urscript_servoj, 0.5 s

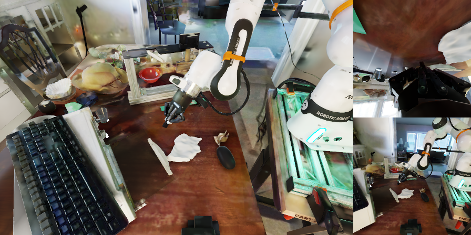R joints -51 56 36 -137 -38 198 -44, 532 81 62, 39 49 -77, -77 64 2, 0. Camera 335 553 610, 21 -68 -70, -95 -30 0
servoj([-0.8852, 0.9796, 0.6356, -2.3856, -0.6580, 3.4542, -0.7628])
rq_move(255)

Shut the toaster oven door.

servoj([-0.8818, 1.2009, 0.6572, -2.2399, -0.6675, 3.5151, -0.8587])
rq_move(254)
